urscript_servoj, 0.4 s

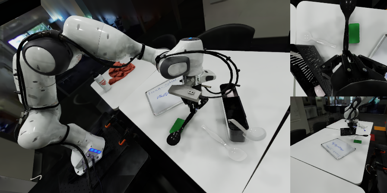R joints -20 44 -15 -95 1 125 -36, 509 -369 90, -25 -1 -97, -3 100 0, 17. Camera 217 -627 620, 29 72 -63, 65 -63 -42
servoj([-0.3558, 0.7619, -0.2653, -1.6523, 0.0223, 2.1856, -0.6336])
rq_move(205)

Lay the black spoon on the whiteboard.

servoj([-0.3220, 0.7295, -0.2690, -1.6398, 0.0976, 2.0986, -0.3672])
rq_move(255)
